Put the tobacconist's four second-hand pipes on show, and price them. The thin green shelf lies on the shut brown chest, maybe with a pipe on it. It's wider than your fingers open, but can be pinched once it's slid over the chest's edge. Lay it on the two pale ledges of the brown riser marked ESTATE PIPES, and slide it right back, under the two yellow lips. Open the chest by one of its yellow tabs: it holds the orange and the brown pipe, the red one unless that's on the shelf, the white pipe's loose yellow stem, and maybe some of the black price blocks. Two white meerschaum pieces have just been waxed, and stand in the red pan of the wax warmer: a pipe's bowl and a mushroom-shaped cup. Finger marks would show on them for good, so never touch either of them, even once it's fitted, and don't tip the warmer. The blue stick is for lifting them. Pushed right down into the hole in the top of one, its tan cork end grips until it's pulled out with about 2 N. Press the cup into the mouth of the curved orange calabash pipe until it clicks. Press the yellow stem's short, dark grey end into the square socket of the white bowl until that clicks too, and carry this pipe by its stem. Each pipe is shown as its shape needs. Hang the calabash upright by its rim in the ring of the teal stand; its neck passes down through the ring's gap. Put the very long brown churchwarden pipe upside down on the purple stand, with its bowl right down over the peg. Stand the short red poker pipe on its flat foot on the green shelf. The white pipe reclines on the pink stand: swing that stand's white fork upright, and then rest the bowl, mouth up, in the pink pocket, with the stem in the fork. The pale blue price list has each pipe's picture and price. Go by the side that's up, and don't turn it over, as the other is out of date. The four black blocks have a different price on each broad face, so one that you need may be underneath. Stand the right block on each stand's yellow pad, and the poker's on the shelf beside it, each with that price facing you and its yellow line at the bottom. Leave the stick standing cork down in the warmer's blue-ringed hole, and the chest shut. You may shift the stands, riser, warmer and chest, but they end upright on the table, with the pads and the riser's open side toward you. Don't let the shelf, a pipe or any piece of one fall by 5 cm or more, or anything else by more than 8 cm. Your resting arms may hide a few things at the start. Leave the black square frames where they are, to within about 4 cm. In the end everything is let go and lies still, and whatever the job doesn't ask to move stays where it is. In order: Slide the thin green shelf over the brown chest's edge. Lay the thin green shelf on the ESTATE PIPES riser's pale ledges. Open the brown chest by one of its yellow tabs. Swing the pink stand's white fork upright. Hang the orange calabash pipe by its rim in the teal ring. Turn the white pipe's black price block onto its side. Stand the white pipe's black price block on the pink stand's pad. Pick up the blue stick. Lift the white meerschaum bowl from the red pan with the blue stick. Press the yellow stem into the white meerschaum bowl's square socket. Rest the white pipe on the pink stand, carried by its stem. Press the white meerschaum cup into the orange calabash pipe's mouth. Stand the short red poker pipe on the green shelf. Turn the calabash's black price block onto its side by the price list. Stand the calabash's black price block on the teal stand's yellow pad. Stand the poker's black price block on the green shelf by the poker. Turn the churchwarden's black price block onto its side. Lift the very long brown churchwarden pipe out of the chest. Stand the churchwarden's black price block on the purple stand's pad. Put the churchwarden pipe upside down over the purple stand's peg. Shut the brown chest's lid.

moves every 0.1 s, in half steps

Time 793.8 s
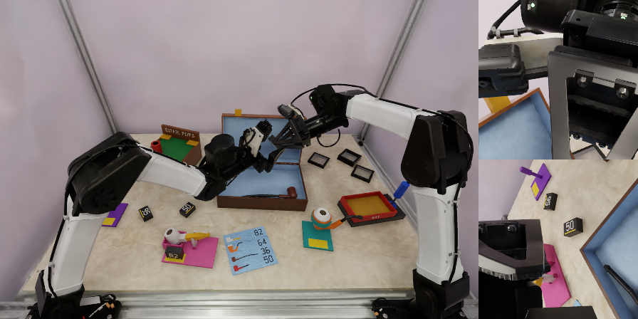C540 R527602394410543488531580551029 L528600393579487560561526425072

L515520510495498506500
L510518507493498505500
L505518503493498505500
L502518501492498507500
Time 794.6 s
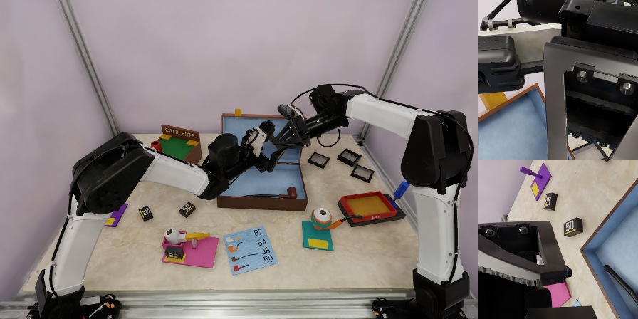C540 R527602394410543488531580551029 L530601394579490560561526425072

L500508500
L499504502
hold
hold
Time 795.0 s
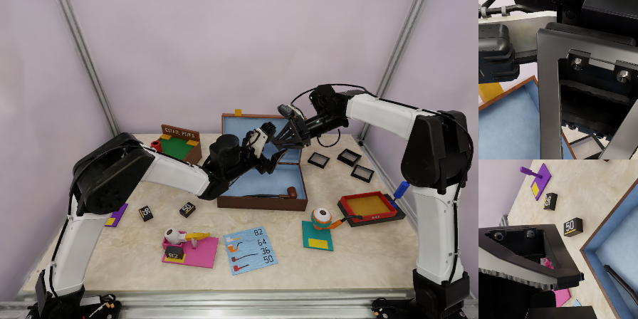C540 R527602394410543488531580551029 L530603394579492561561526425072

L498496499
L498494499
L498494499
L500494500
L498494499
L498496499
L500496500
L500496500501502498460
L498496499501500498460
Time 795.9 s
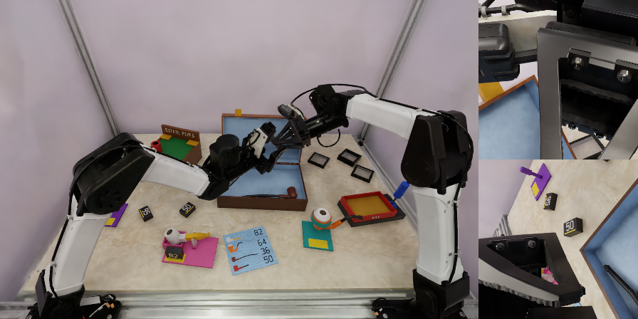C540 R527602394410543488531580551029 L530603394579492561561526425059

L500496500501500498460
L500496500500502500460
L500496500500502500460
L500496500501502498460
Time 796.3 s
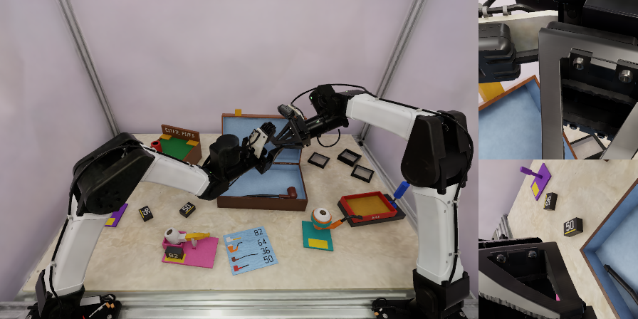C540 R527602394410543488531580551029 L530603394579492561561525425044

L500496500
L500496500
L497496501
L499496502
L500496500
L501496498
L501496498
L501496498
L501496498
L501496498
L501496498
L501496498
L501496498
R500500500500500500514
R500500500500500500514 L501496498
R500500500500500500513 L501496498
hold
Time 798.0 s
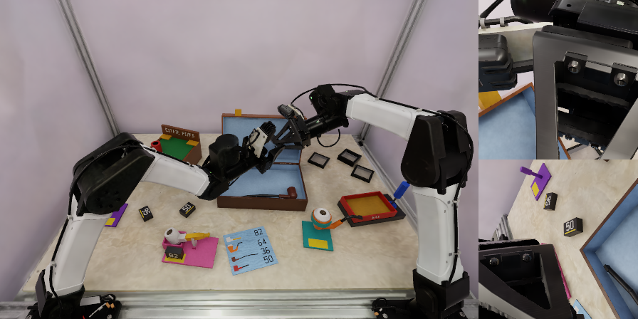C540 R527602394410543488531580551042 L531601394580490559560525424044

L498506504
L498508504
R519492503 L497508505
R536484504 L497508505
R545480504 L498508504
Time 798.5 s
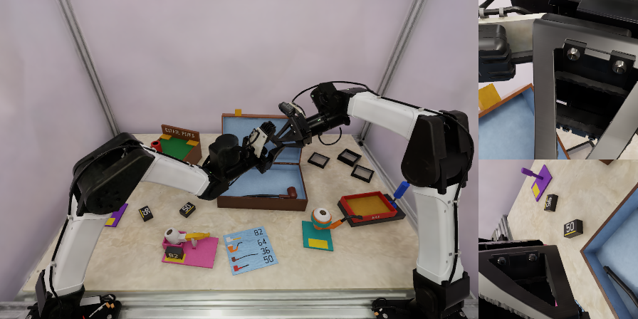C540 R529600395410543489531579553042 L531601394580490559560525424044

R540490500 L498508504
R536498495491498500500 L498506504
R528504489488496501500 L498506504
R525502490488496501500 L499506502
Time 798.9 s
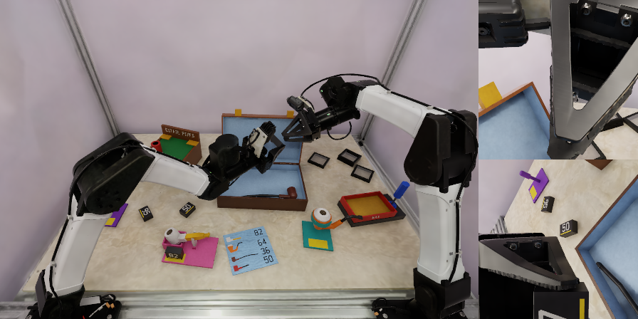C540 R534597396410544491532577555042 L530602394580490560560525424044

R524506492488496501500 L499506502
R523512494486498502500
R521516495484498501500
R518518495483498503500
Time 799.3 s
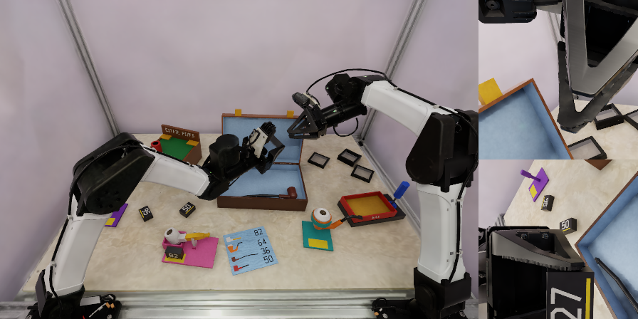C540 R537594396411544491532576556042 L530602394579491560560525424044

R517518497483498503500
R511524496483498503500
R505528498483498503500
R502532496483498503500
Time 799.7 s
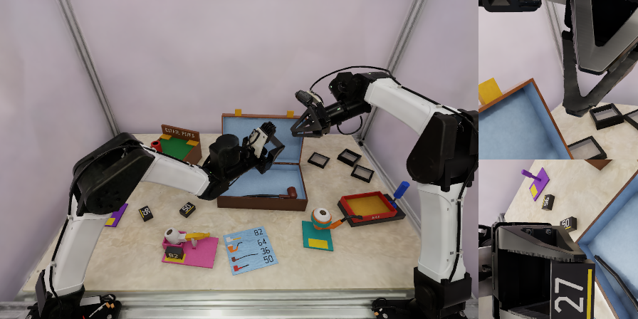C540 R539593395411544491532576557042 L530602394579491560560525424044

R501530498483498503500
R500530500483498503500
R500530500481498502500
R500528500483498503500
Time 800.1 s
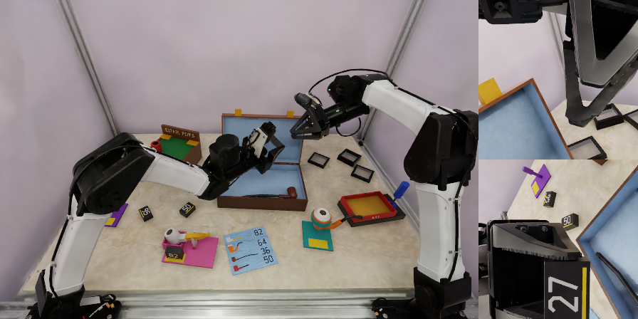C540 R539595395411543489531579553042 L530602394579491560560525424044

R501518498490500502500
R502502496
R500494496
R500494496
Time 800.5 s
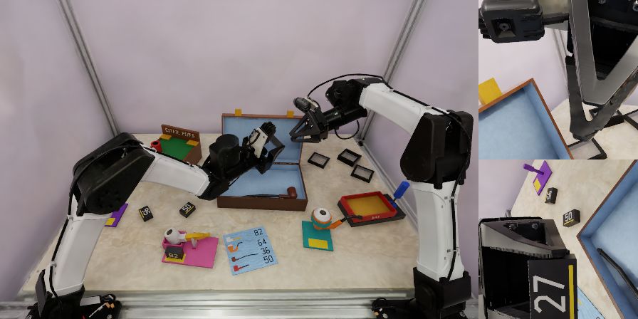C540 R539597396410542487531581551042 L530602394579491560560525424044

R500496496
R501494498
R500490500
R500486500
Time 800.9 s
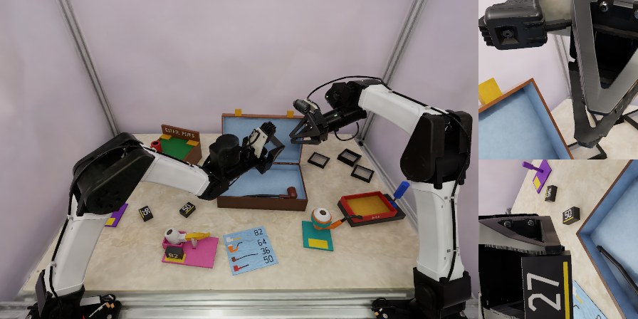C540 R539598395410542486531581549042 L530602394579491560560525424044

R500486500
R500488500
R500492500
hold
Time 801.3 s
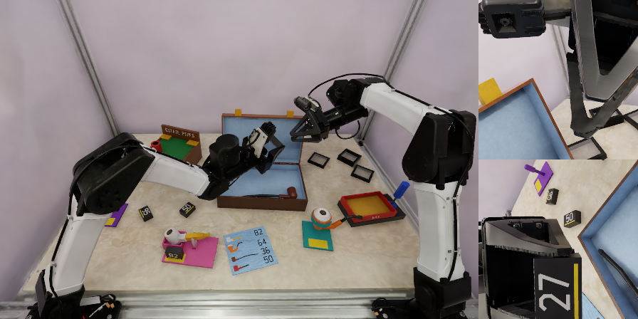C540 R539596395410542488530580552042 L530602394579491560560525424044

hold
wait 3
R512506490503512490500 L500520478489488504490
R523508480509526482500 L502538456478476505490
R536508473513536473506 L500558437468464506490
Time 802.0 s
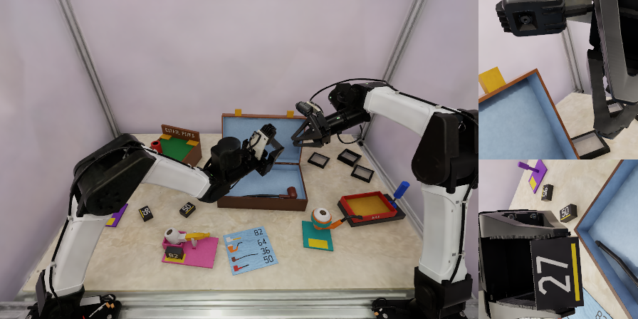C540 R540599393411544489534581548042 L530604394577493564563524426044

R540494482525544468506 L500566420461462507490
R538492494529546468507 L492550420460458505490
R539512497524548465500 L480538432461452503490
R528522511516538472500 L471518463471460499490
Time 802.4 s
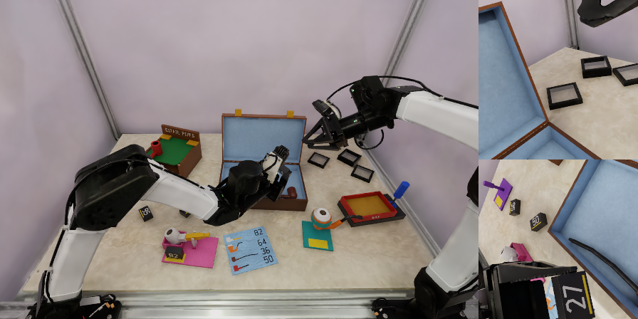C540 R548595384418556513555569547050 L534616378566511574573514433044

R527524509514536471500 L469528463472460502490
R527524504514538471500 L470538456470458503490
R524526501511532474500 L474530463476466504490
R527516495515534474506 L481530448473466505490
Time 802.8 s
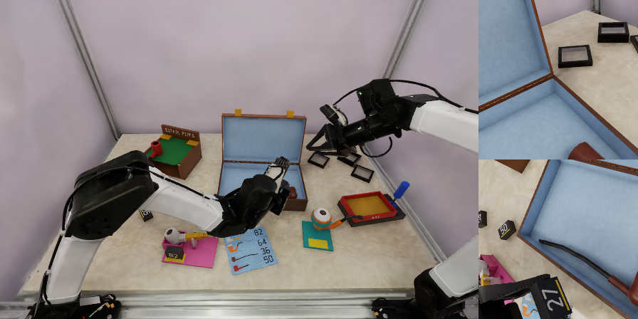C540 R552597381427563527568561541051 L532624372553524581582509443044

R532510498519538471506 L486526442472464502490
R528518503514532476500 L484512461478466500490
R532516498513536473500 L481524453476464504490
R535512502516538472500 L473546446472460506490
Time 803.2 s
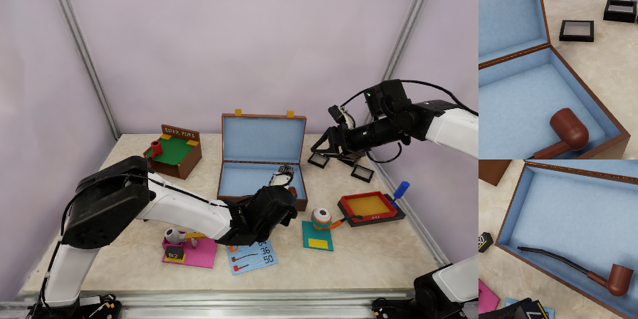C540 R555597377438568540578552535055 L533627364543533584588502453044

R530518502512534475500 L471546459476464508490
R535514497515538474506 L477568455475464510490
R541512498516542472506 L480594454475466514490
R537516502512536475500 L477590469481470515490
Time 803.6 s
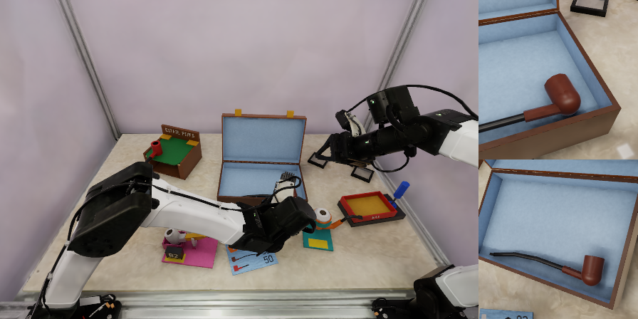C540 R558598373449571549586543527061 L535630359535541584593496464044

R541512498516540472500 L478592476486478515490
R548512497517544470500 L480588486492484512490
R554518484518550464507 L486584502497488510490
R560512483519554462507 L489588508500490509490
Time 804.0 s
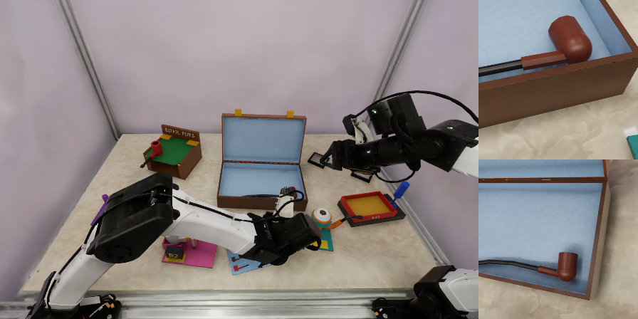C540 R562598368465571561594532516065 L534645355527550582595498470044

R567510482519560461507 L488562507503492508490
R573516483518562460500 L492532507505492503490
R567518491512552466500 L492506507504494500490
R566514492513548469500 L494496508505494498490
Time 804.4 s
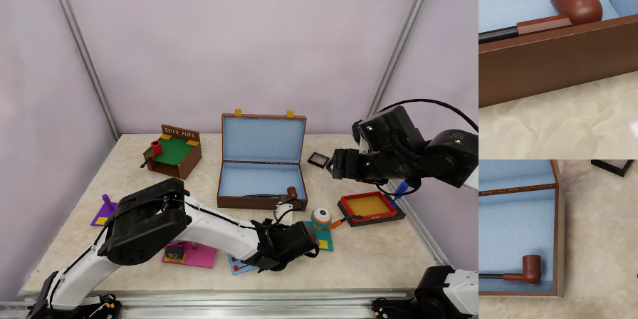C540 R566599363484570570598521501070 L534651355525551582596500470044

R562510493513544469500 L492498507506494501490
R554510486513540469500 L491500505506494501490
R547508490511534472500 L491500505505494503490
R546508493511532474506 L491502505504494502490
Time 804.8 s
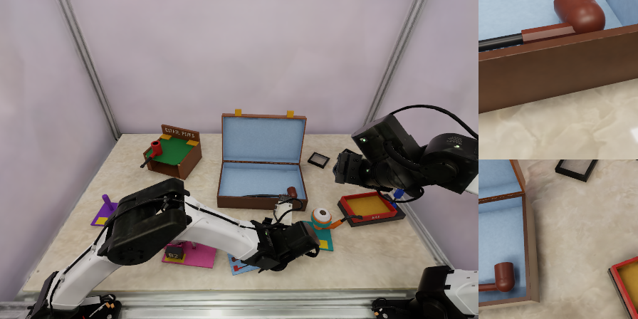C540 R570599361499568574598514489070 L534650356525550583596499472044

R541508494511528474506 L492504503
R536508491511526472500 L495506502
R534508490510524471500 L496508500
R535510493510524471500 L498508499
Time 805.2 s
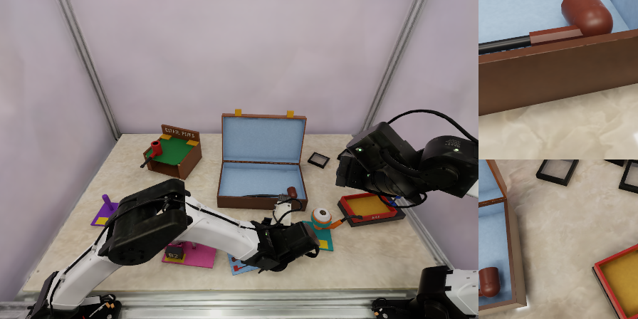C540 R573599358508566575598510480075 L533650357523548584596500474044

R532508498509520473500 L498504499
R527506504508516475500
R523502507509512478500
R518504509506510479500
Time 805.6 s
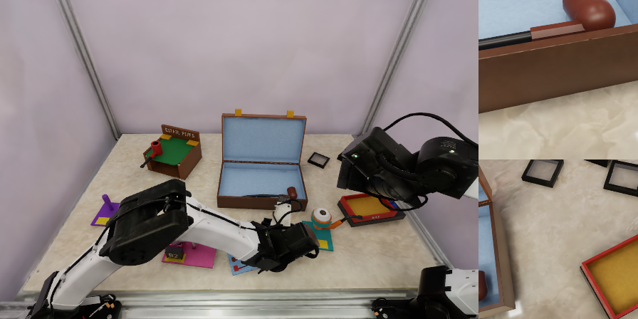C540 R574600357513565575597508476075 L533651357523549584596501474044

R516502508506508479500
R514504507506508479500
R513500509507506481500
R514496507506506487500
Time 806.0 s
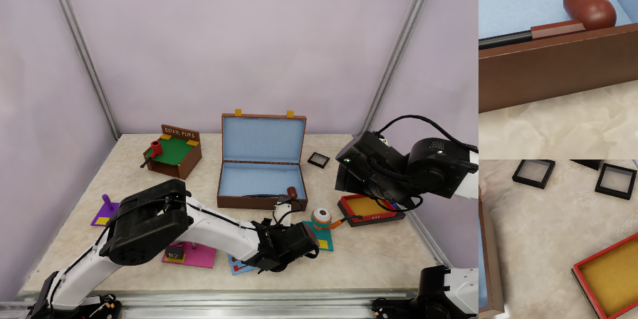C540 R575601357519563575597502474075 L533651357522549584596501474044

R513492506506506492500
R509494504504504496500
R505496503
hold
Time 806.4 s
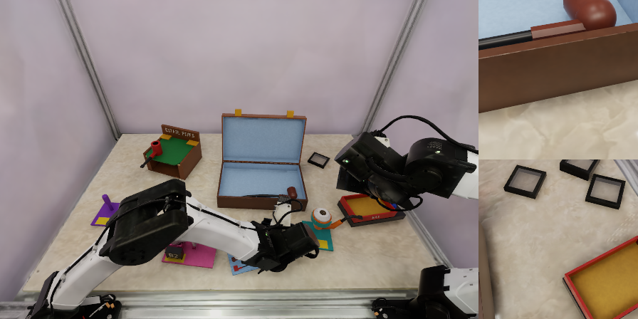C540 R576600358522561576596499472075 L533651357522549584596501474044

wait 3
L503504499
L503510499
L503514499
L502520501
L502522501
L502526501
L501528498
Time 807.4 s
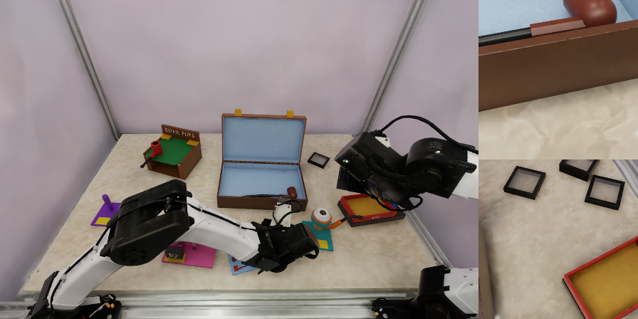C540 R576600358522561576596499472075 L533652357522549584596501474044

L501526498
L501522498
L500520500
L500520500
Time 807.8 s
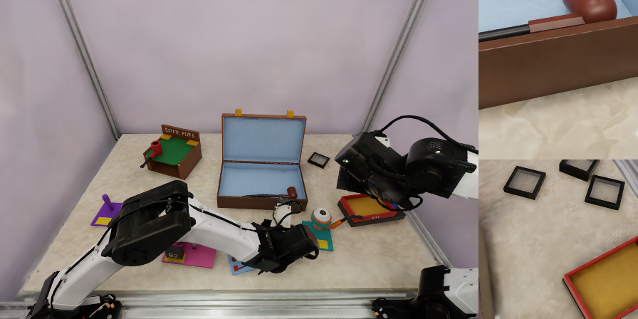C540 R576600358522561576596499472075 L533652357523549584596501474044

L500520500
L498518499
L496514498
L496506498
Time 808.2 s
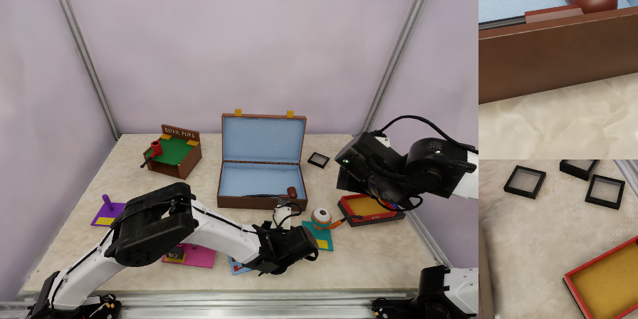C540 R576600358522561576596499472075 L533654357523549584596500474044

L496504498
L496506498
L496504498
hold
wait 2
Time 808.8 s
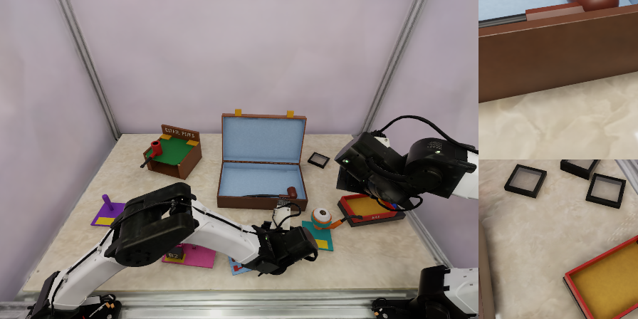C540 R576601358522561576596499473075 L533654357523549584596500474044

L498502499499500502516
L498502499499500502516
L498502499499500502515
hold
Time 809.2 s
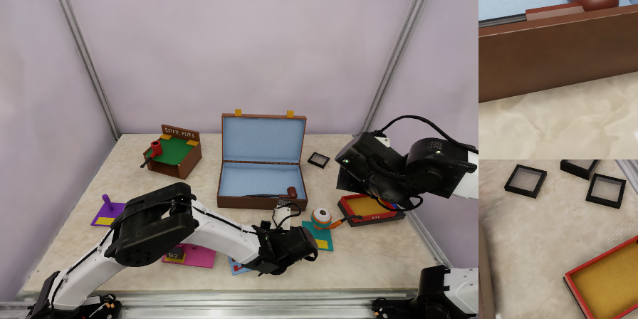C540 R576600358522561576596500473075 L533654357523549584596500474058

hold
hold
hold
hold
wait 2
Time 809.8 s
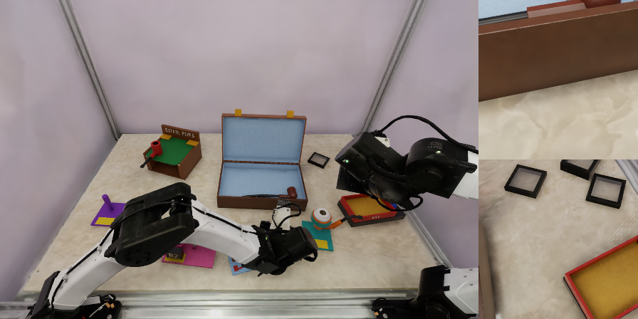C540 R576600358522561576596500473075 L533655357523549584596501474058

hold
hold
L489480481499500502500
L478462463498498504500
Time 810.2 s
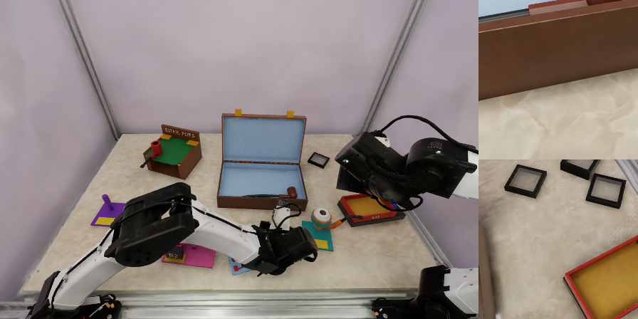C540 R576600358522561576596500473075 L532655356522550584597501474058

L468440447494496504500
L464414438490496502500
L471414450494496499500
L463404475488490492500
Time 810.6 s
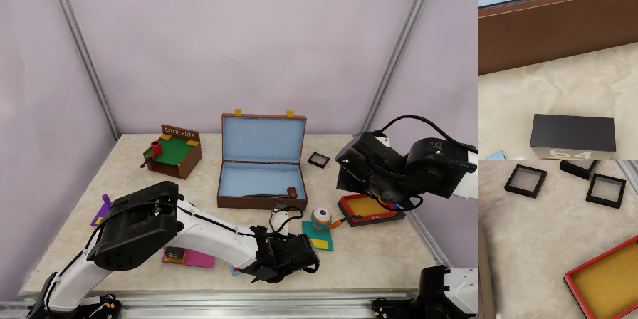C540 R576600358522561576596500473075 L528651349519554582597504474058

L452404494480484490500
L441402502474480489500
L454414502478484489500
L456406512478480485500
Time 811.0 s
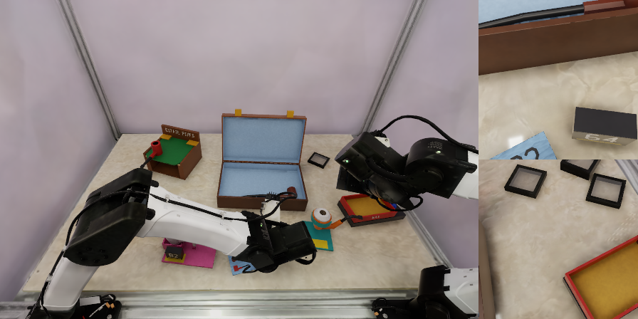C540 R576600358522561576596500473075 L521641346515562577598500481058

L457400515478480482500
L455396514476478481500
L446390520469474476500
L439392524467472472500
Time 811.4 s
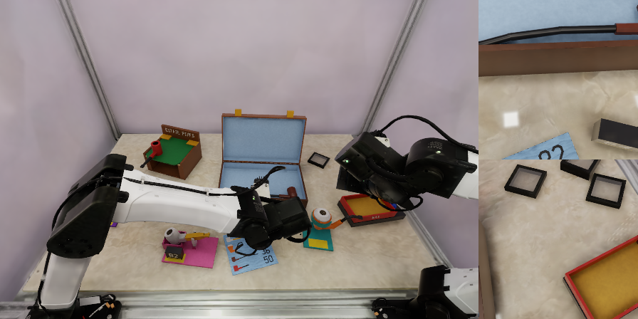C540 R576600358522561576596500473075 L515631349511570570599493492058

L429412525460470472500
L425428525460468473500
L428446525457468474500
L430458524457470474500
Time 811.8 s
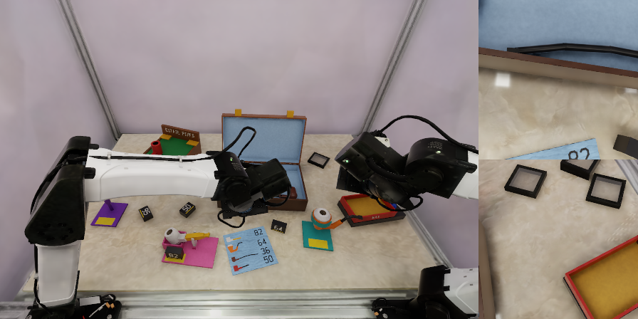C540 R576600358522561576596500473075 L504625354507582557598484511058

R471508490501504503500 L435466519459472475500
R445514480503508504500 L438466516461474476500
R435520474503510504500 L451468509469480478500
R435528473502510496500 L454470507471482481500
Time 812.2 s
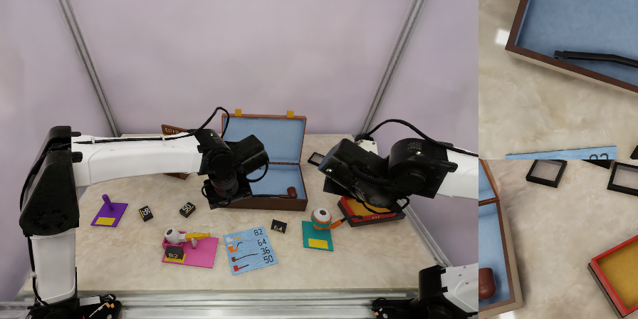C540 R568601356518562576596504474075 L496624358506590544594480527058

R444526474503512495500 L454472507471484481500
R441520475505510494500 L452472507471482481500
R434520476505508494500 L447472512471480481500
R435524477504506491500 L448470510471480481500
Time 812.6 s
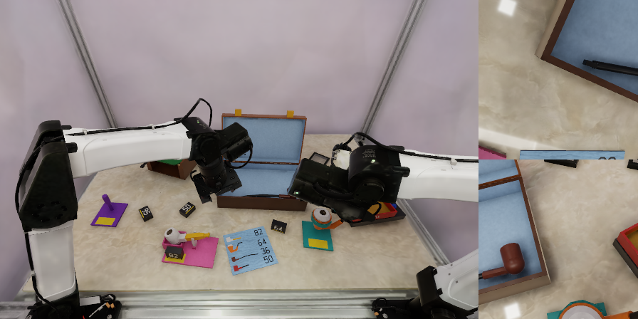C540 R553606351519563575596505472075 L488624362508595530589480540058

R437522478504506491500 L451470509473482482500
R439530479504504491500 L451470509471482481500
R442538478506504492500 L450468511472480480500
R452542481504502491500 L454466511475482479500
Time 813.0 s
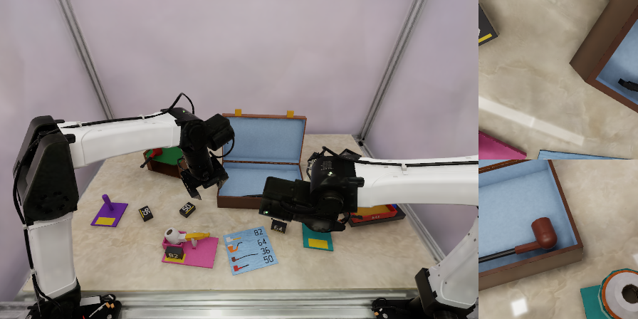C540 R541611348518564575596506472075 L479626365510598516583483553058

R455552482506502492500 L455466514475480479500
R458560486506500492500 L454466515473480478500
R465554489506500492500 L463466513477484480500
R467564490506500492500 L456482516474482480507
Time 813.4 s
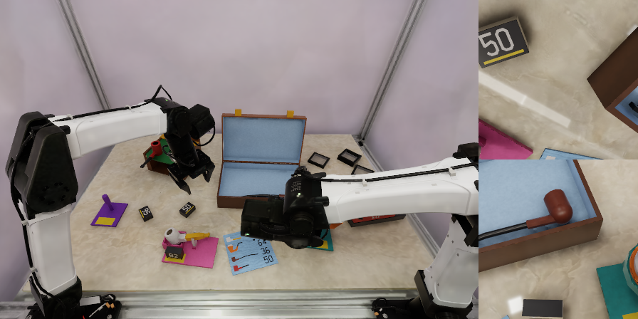C540 R534619345519564575596504472075 L471624369516599506574484565059

R472572493507500495500 L451498518469480480507
R482556496507500495500 L465502512475486483505
R487564494505500494500 L460520514474484485500
R498568495505500489500 L464528509474486485500
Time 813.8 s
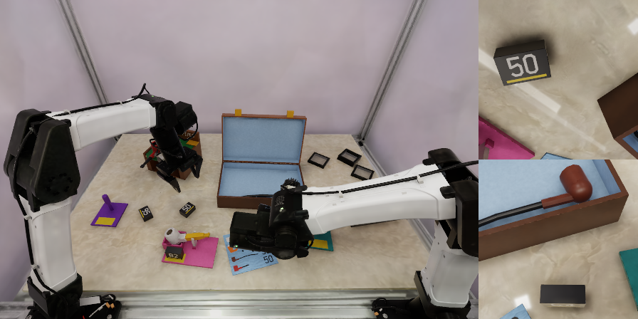C540 R528627345518564575596506472075 L463626373522598497565488575065

R504570493504500487500 L468528506474488485500
R508568493505498485500 L468536502474490489512
R510556494504498487500 L471538495476492490512
R512546495504498487500 L479534488478496491507
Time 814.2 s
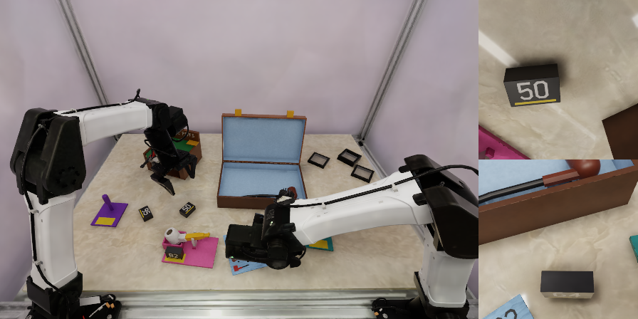C540 R527634344518564575596505472075 L458631376526596490559493580076

R513540495504500487500 L483528485482496491500
R516538495504500487500 L487522491484496492500
R519534494504500487500 L488518492486496493500
R519532494504498487500 L491516496488498492500
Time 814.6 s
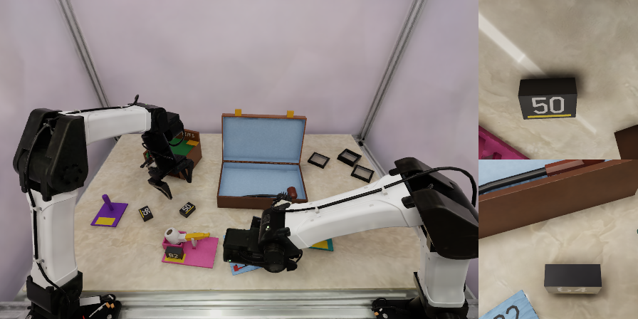C540 R526637344518563575596506472075 L456635375527595485557497582076

R521532495505498485500 L491514496490498493500
R521534495503498484500 L489514495490498493500
R522532495503498484500 L491512496490498493500
R522526495503498484500 L494510495492498494500
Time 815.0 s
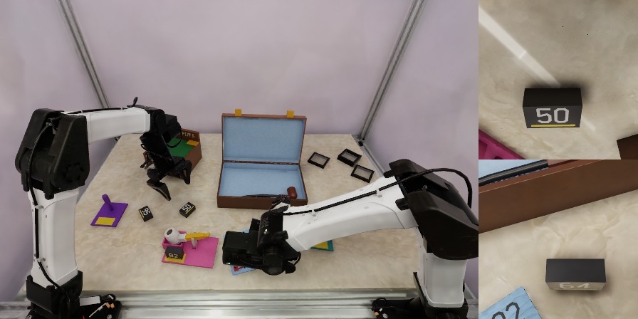C540 R525639344518563575596506472075 L455637376528594483555499583076

R524522496503498484500 L496506494494500495500
R524520496503498484500 L499502493495500493500
R525520494503498484500 L501500494496502494500
R525520494504498482500 L501500494496500494500
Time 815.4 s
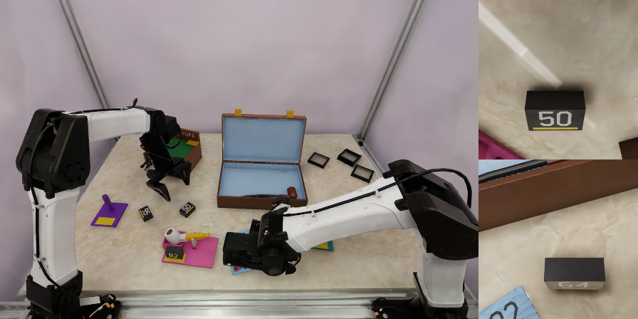C540 R526640343518563575596505472075 L454637375529594481555499583076

R522516495503498484500 L500500496
R516508499504500488500
R513498502504500493500
R510494503
